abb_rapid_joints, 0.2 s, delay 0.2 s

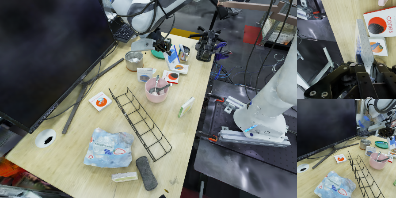R joints -18 20 17 -105 -24 91 103, 474 -117 207, -54 -31 -78, 84 -22 -49, 14. Camera 320 497 684, 23 -53 -82, -92 -39 0
MoveAbsJ [-18.5,20.1,17.0,-105.4,-24.1,90.6,103.3], vmax, fine, tool0;
g_MoveTo 14.1;

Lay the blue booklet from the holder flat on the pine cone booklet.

MoveAbsJ [-19.2,27.6,14.4,-101.4,-22.2,90.7,108.4], vmax, fine, tool0;
g_MoveTo 0.0;
